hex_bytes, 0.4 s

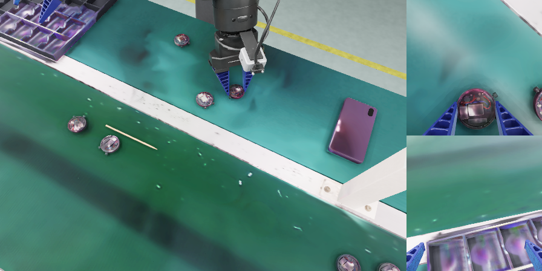R -431 435 568, -52 57 -64, -78 1 63, 103. L 84 520 389, 11 91 -41, -96 0 -26, 41. Camera 535, 0 89 45, 100 -1 0

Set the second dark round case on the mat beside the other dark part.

8008008008008008000008057FE7FC7FF7FF7FEB2A
